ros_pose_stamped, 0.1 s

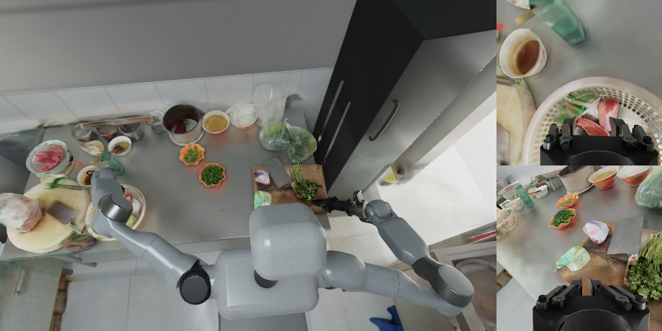R 350 -292 210, 42 71 -57, 62 -68 -39, 14. L 520 730 157, 24 30 -92, -2 -95 -31, 52. Camera -88 39 1430, 48 -2 -87, -9 -100 -2
right_pose: {position: {x: 0.3497, y: -0.2916, z: 0.2097}, orientation: {x: -0.853, y: -0.238, z: -0.335, w: 0.322}}
right_gripper: {position: 0.0138}
left_pose: {position: {x: 0.5202, y: 0.7298, z: 0.1573}, orientation: {x: -0.980, y: 0.030, z: -0.116, w: 0.157}}
left_gripper: {position: 0.0524}

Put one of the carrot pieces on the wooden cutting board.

right_pose: {position: {x: 0.3497, y: -0.2913, z: 0.2099}, orientation: {x: -0.853, y: -0.238, z: -0.335, w: 0.322}}
right_gripper: {position: 0.0142}
left_pose: {position: {x: 0.5218, y: 0.7274, z: 0.1390}, orientation: {x: -0.981, y: 0.024, z: -0.120, w: 0.149}}
left_gripper: {position: 0.0519}
